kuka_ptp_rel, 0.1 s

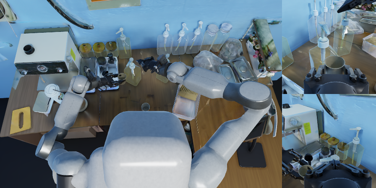R joints 38 46 -90 96 95 -6 -1, 629 17 301, 53 68 -50, 79 -62 0, 0. L joints 35 -52 -5 -86 -20 31 48, 577 111 187, 45 -73 -51, -83 -55 6, 46. Camera -15 -36 1276, 40 2 -91, 1 -100 -2

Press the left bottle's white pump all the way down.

R: PTP_REL {A1 -0.32, A2 0.53, A3 0.12, A4 -0.50, A5 0.10, A6 0.13, A7 0.08}
L: PTP_REL {A1 -0.30, A2 -0.16, A3 0.23, A4 0.18, A5 0.04, A6 0.07, A7 -0.07}
L: GRIP(0.0)
